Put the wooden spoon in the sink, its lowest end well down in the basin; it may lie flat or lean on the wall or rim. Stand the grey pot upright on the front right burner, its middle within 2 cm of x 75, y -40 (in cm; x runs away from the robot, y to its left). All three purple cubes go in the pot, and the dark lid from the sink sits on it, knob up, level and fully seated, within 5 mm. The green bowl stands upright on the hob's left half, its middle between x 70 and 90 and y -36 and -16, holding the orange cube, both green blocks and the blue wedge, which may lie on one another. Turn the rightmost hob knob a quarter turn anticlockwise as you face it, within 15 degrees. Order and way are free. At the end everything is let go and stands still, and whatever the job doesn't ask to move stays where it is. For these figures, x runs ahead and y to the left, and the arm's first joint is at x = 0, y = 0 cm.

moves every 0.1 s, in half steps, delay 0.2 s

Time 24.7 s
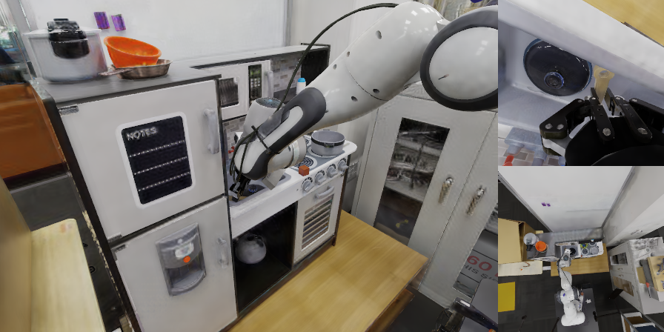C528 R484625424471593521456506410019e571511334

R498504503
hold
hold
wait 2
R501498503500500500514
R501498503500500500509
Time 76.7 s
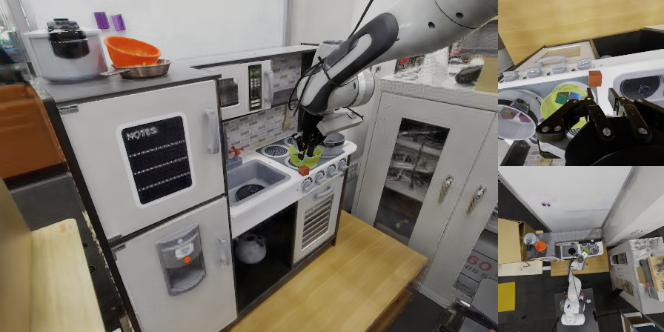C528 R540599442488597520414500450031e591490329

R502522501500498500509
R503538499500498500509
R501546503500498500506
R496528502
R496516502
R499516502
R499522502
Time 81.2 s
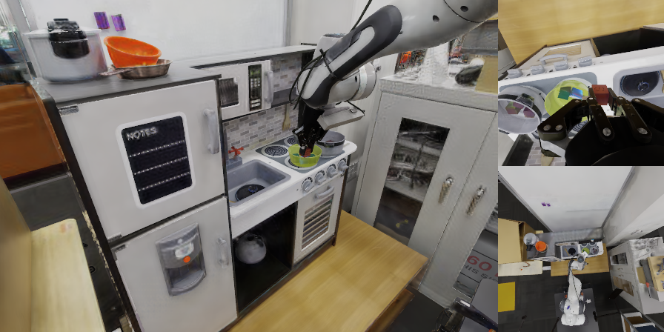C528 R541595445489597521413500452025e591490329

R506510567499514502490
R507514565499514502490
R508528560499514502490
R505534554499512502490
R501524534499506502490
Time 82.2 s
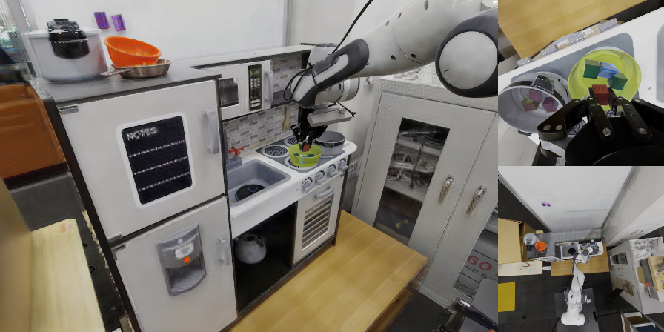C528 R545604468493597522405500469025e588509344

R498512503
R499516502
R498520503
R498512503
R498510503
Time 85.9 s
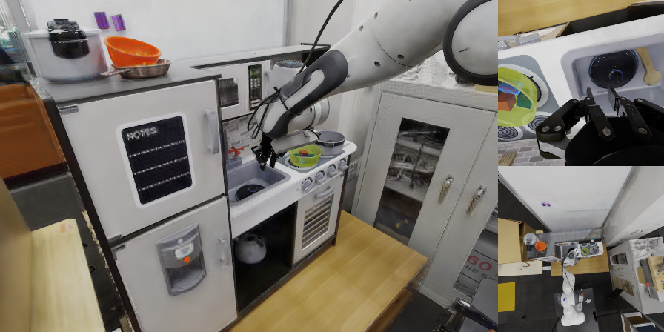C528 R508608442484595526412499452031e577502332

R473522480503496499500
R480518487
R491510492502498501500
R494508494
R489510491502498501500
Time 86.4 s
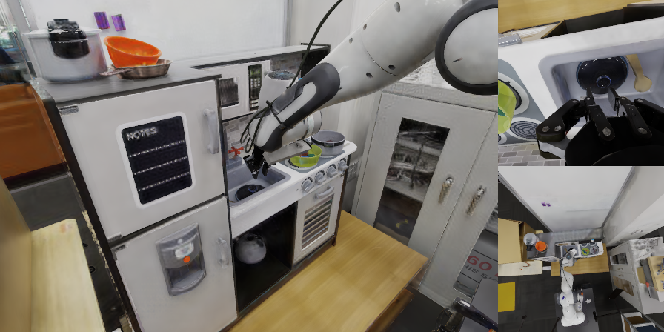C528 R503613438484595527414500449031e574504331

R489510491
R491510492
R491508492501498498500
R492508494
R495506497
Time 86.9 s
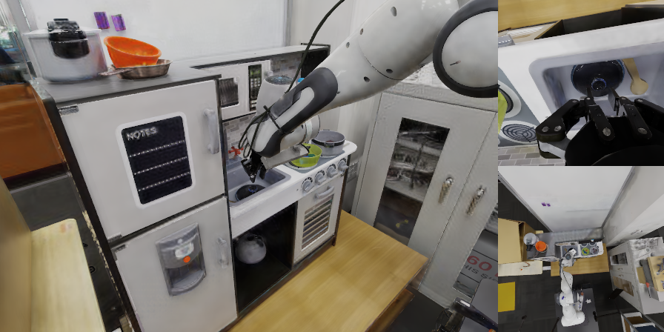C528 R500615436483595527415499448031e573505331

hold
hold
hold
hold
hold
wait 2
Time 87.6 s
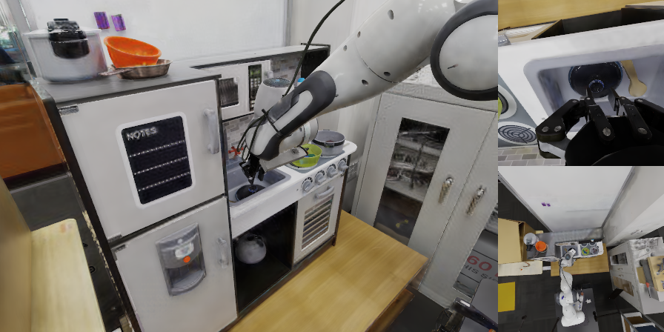C528 R499616435483595527415500447031e572506331

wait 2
R494518506502500501515
R491532511502500501515
R488542514500500500512
R491526511
R493512507
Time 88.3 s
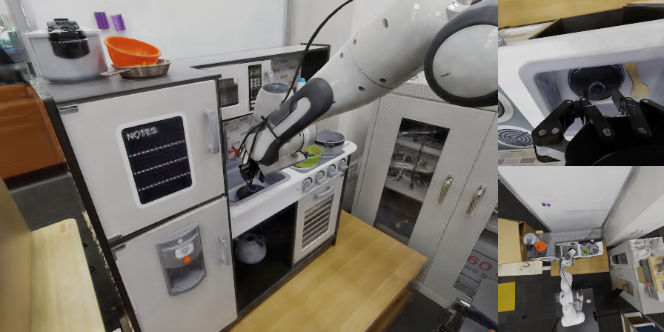C528 R499620436483594528415501447046e571508332

R495512504
R495518504
R494518506
R494510506
R494510506
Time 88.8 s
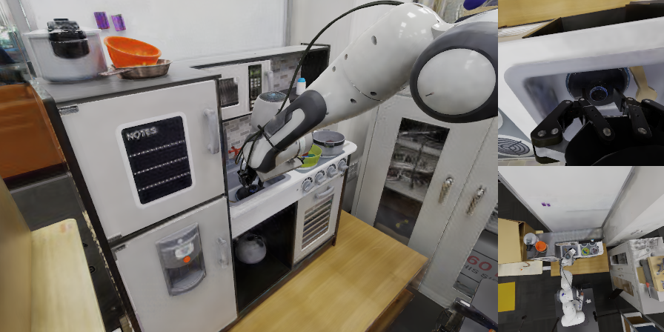C528 R498625437484595528415501447047e570513334

R494514506
R497516505
R496508502
hold
R497498501
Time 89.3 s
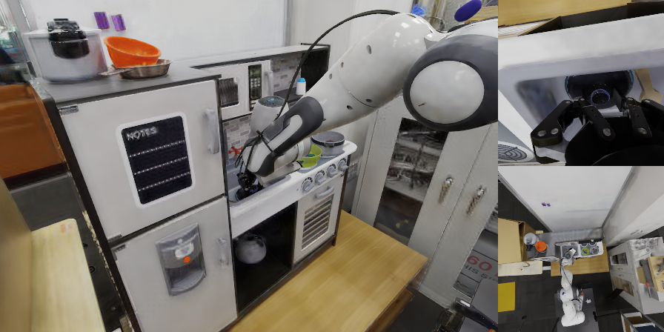C528 R497628438484595528415501447047e569515335

hold
hold
hold
hold
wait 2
R500500500500500500460
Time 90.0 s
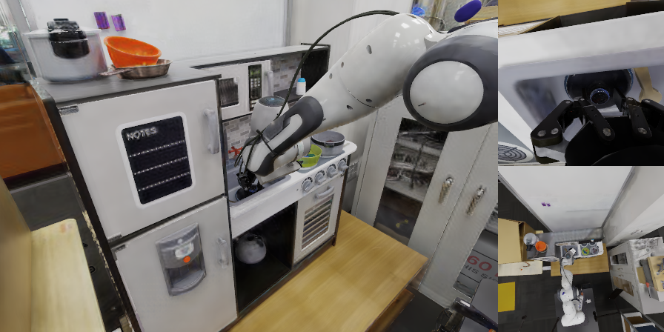C528 R497628438483595528415500447047e569515335

R500500500500500500460
R500500500500500500460
R500500500500500500467
R500500500500500500470
R500498500500500500470
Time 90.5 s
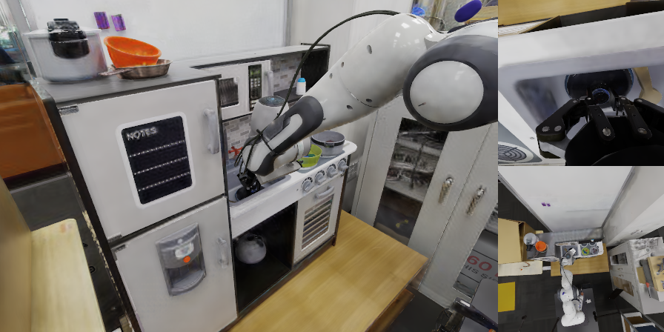C528 R497628438483595528415500447031e569515335

R500482500500500500470
R500466500
R501430498
R502408497
R504390498
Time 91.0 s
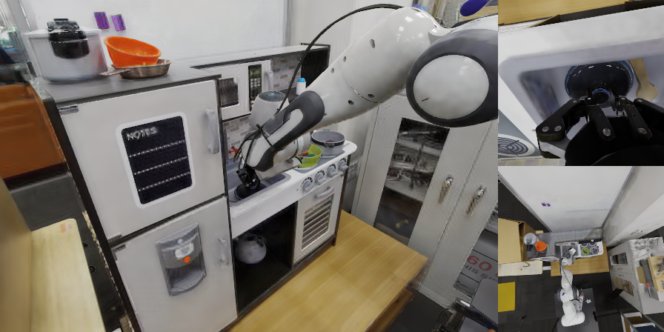C528 R496623439483595528415500447031e570513334

R504390498
R506440499
R504486498
R502516501
R499506504
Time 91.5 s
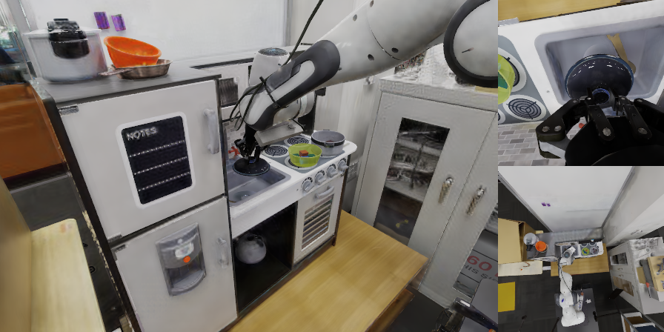C528 R497600438483595527415499447031e574502329

R501494503
R502496501
hold
hold
hold
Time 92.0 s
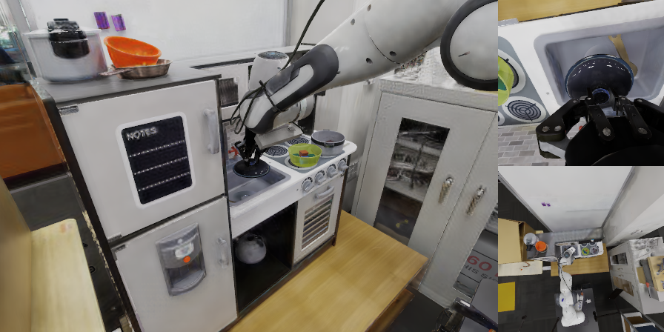C528 R496601438483595527415500447031e574503330

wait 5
R521484512
R541470522500504500490
R558468531500506500490
R559480530497506501490
R554494531499506502490
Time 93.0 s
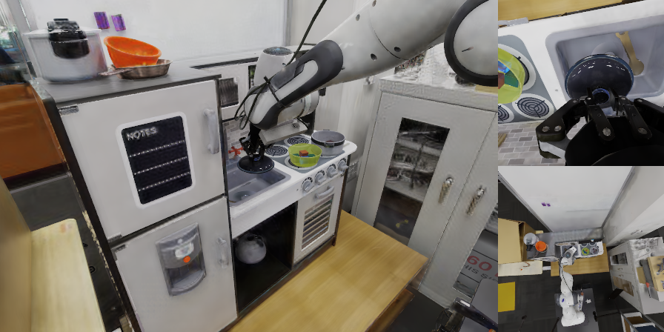C528 R502598442484594529414501449031e576502330

R556496535499506502490
R556492535500506500490
R556490532498506499490
R553490533498506499490
R553490535499506502490
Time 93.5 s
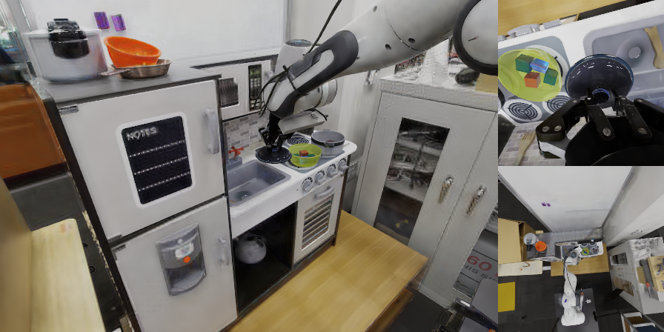C528 R517596451486594530411501455031e581500333

R555492536499506502490
R555494536499506502490
R552494537497506501490
R551494536497506501490
R554494538500506500490
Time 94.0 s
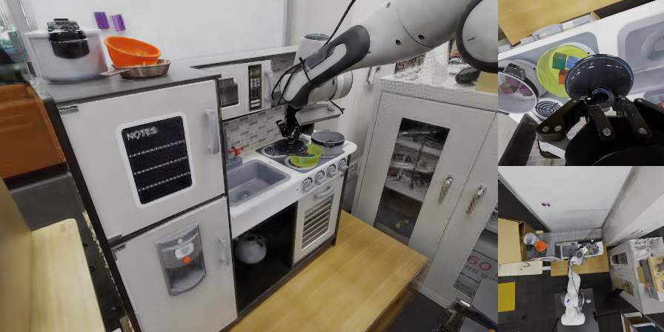C528 R532594461488594530408501461031e585500336

R555492536500506500490
R553492535499506502490
R552492537499506502490
R554492538500504500490
R553494535498504499490
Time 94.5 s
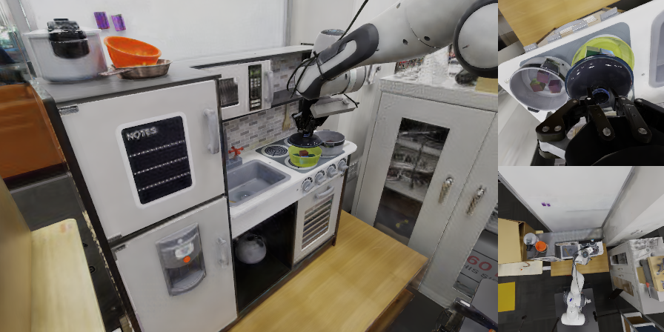C528 R547592471490594531405501468031e589503340

R552494537497506501490
R551492536499506502490
R531496523
R522496517499502502490
R521496516499504502490
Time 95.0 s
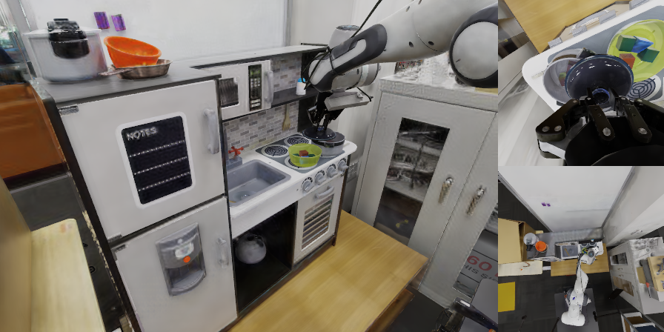C528 R561590480492595532404501473031e594507345

R531496523
R525498517
R514498512497500501490
R509496508
R512498511499502502490
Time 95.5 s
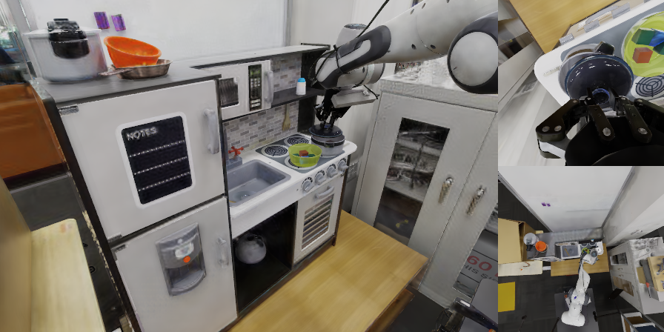C528 R567590484493594532403501475031e596509347

R512498508
R510498507
R509498508500502500490
R507500507
R502500504
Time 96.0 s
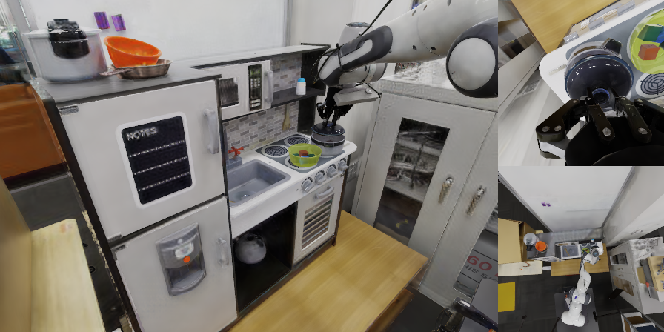C528 R570589486494595532403501477031e597511349

hold
hold
hold
hold
hold
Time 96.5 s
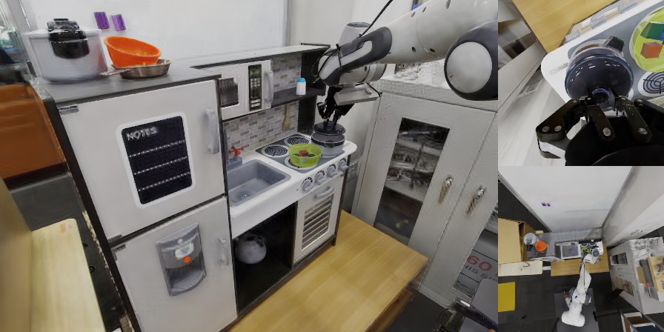C528 R571589487494595532403502477031e597512349

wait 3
R502512501502500494490
R502522501503500485490
R502520501503500488490
R497514501503500492490
R506510502503500495490
R506510499
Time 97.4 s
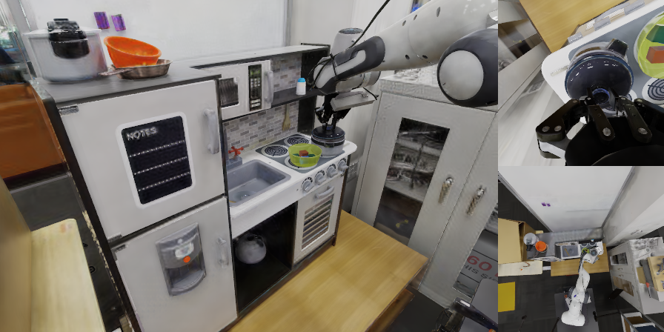C528 R570592487500595533403508477031e594514349

R497510498
R500506500
R500502500
R496504499
R493502500499502502490
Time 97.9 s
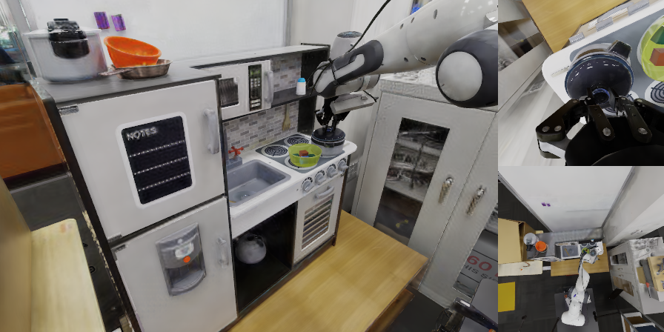C528 R571594487501594533403510477031e594514349

R494504498498502506490
R497506501497500508490
R500506500499498509490
R500506500499500509490
R500506500499500509490
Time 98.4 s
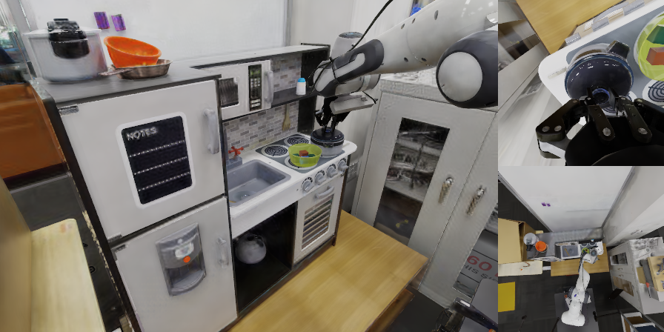C528 R570595487498595532403506477031e595514350

R501504498
hold
R498504496
R498504496
R499504497
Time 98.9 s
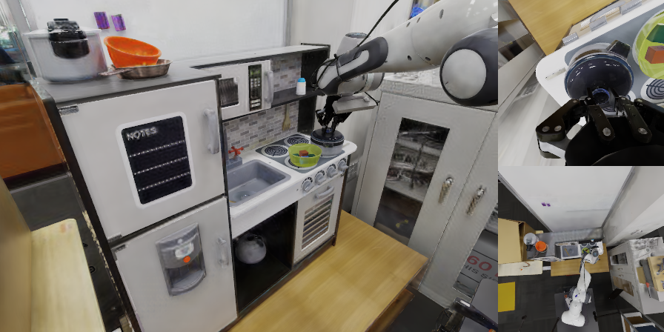C528 R570595487494595532403501477031e596514350

R499504497
R499502497
R499502497
R499502497498500499514
R499502497500500500514
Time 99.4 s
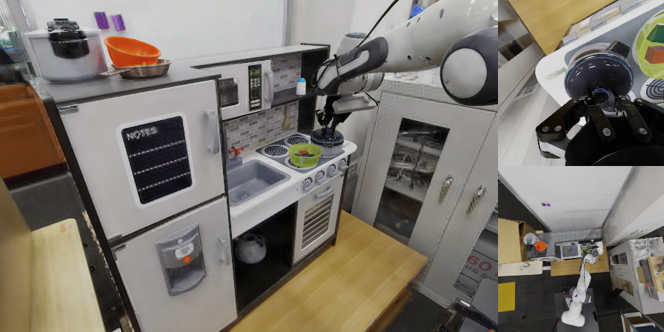C528 R570595487493595532403501477031e596514350

R499502497500500500514
R500498500500500500507
R501478496
R502460489
R516454479498502511500
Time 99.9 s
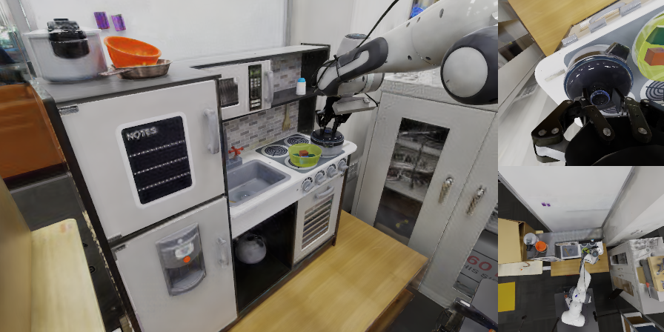C528 R570596486493595532403501477045e596514350

R528466473497504522500
R539494478498506532500
R540510483498506535500
R533524483497504537500
R532522485496504538500
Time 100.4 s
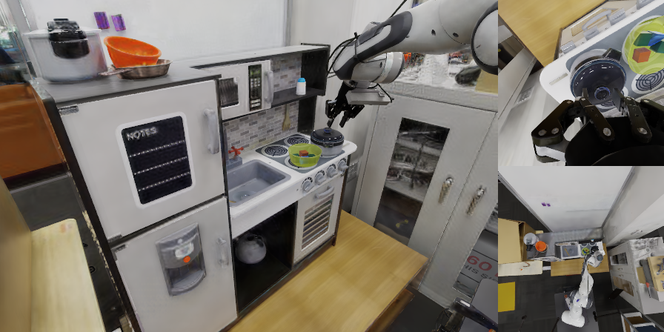C528 R575589481479593530403484481045e603504346

R532522488496506538500
R531524489497506537500
R524530489497506537500
R523534491497506537500
R523534494497506537500
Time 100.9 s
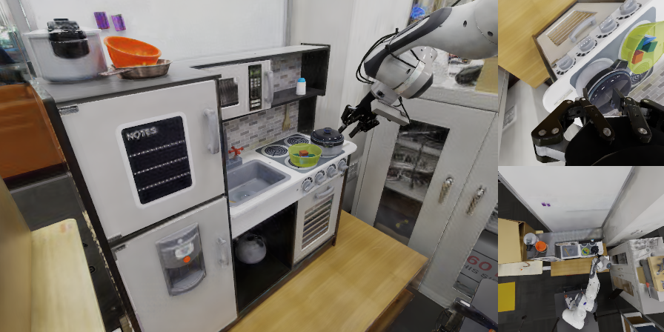C528 R583596477451583528413452489045e617503347

R525532495497506537500
R523532494498506539500
R522534495498506539500
R521536497497506537500
R520536499497508537500
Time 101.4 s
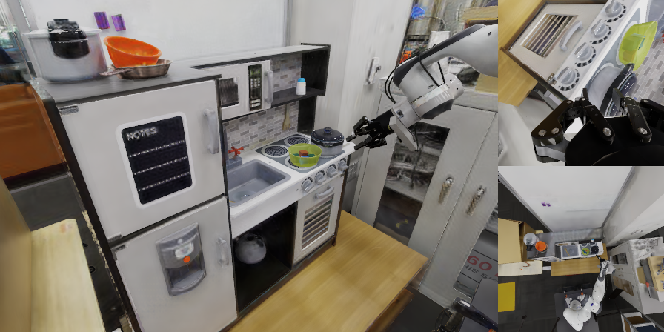C528 R589605474428563528433426496045e630509350

R518536498497508537500
R521538497497508537500
R523538498497506537500
R522536500498506535500
R520538499498508535500
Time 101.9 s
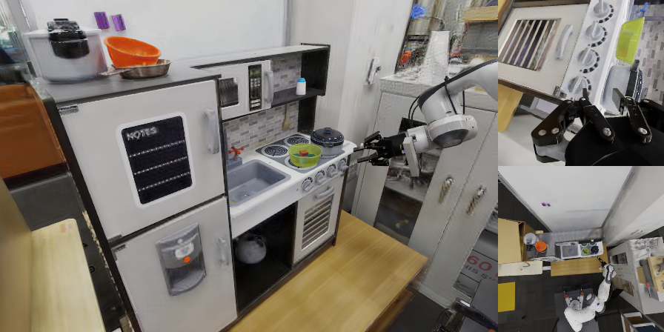C528 R594616472413537531462408504045e642523354

R519536500498508535500
R511522502500504522500
R511520505500504519500
R507514504498504518500
R509522501498504521500
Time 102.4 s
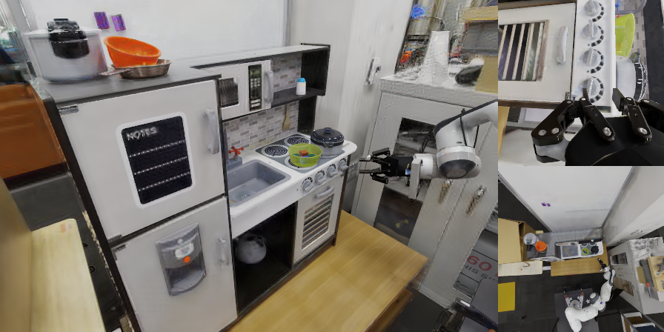C528 R598625471408514535488401507045e651539355

R513522499500504514500
R507510504499504512500
R497506508498502511500
R498512506498502513500
R501518506499502512500
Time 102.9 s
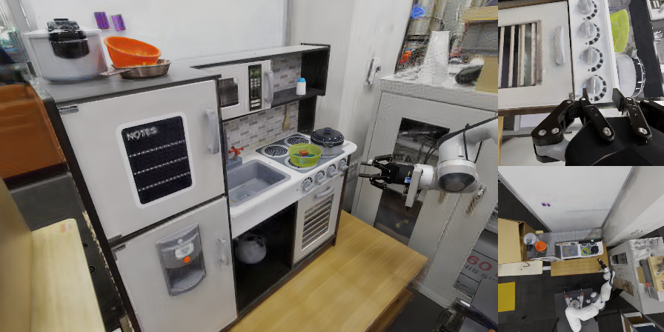C528 R599628471408501538503400509045e652549355

R501514506499504512500
R501506506500502507500
R502502504
R505500503
R503500502
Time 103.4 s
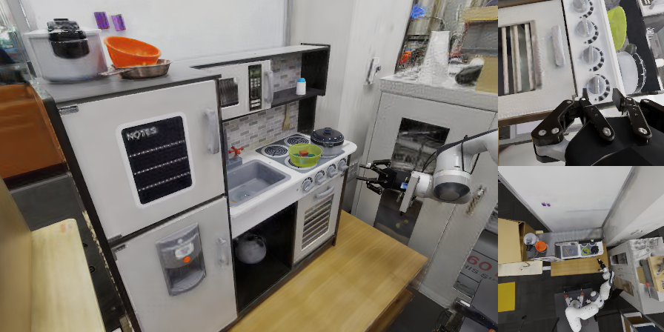C528 R598631471408492540512401510045e652557354

hold
hold
R484500509498500499478
R471498515497500501478
R462498518499500502482
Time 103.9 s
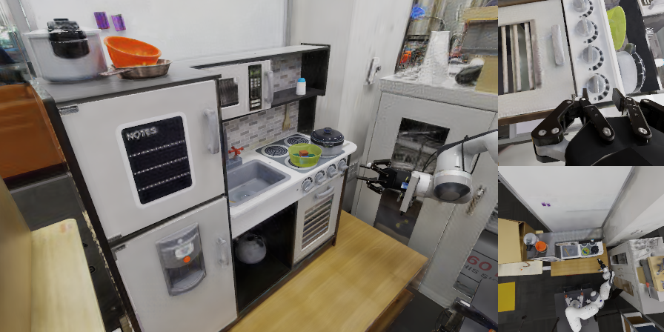C528 R598631472408493539512401510043e651558355

R477500513500502500492
R489500509
R492496509
R484496509
R484500509
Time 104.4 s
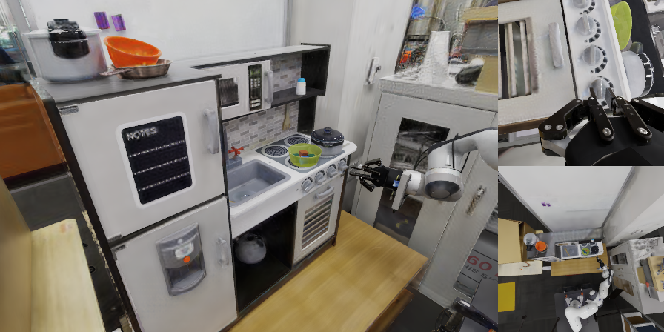C528 R592631474408493539512401511022e648558356

R491498506
R493498507
R490498508
R489500509
R494502506
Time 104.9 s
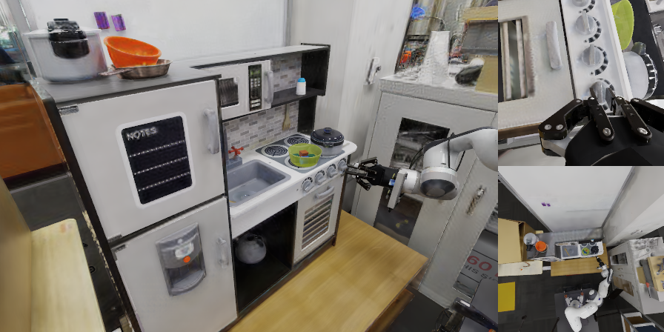C528 R589630476408493539512401511022e646559356

hold
hold
hold
hold
hold
